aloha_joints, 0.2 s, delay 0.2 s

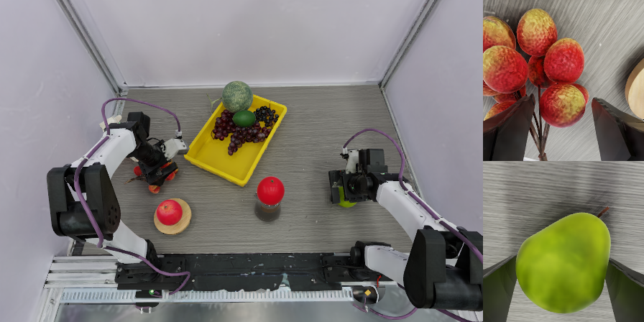R joints -3 68 31 -29 -4 -8, 220 -310 32, 41 4 -91, 11 -99 0, 83. L joints 3 94 64 -54 13 62, 291 311 70, 11 -23 -97, -87 -50 2, 55. Camera -113 15 853, 50 2 -87, 0 -100 -3
[0.055, 1.644, 1.114, -0.943, 0.231, 1.090, 0.65, -0.058, 1.180, 0.534, -0.505, -0.067, -0.146, 0.99]

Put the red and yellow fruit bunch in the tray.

[0.051, 1.644, 1.112, -0.941, 0.225, 1.087, 0.00, -0.108, 1.087, 0.831, -0.893, -0.085, -0.197, 1.00]
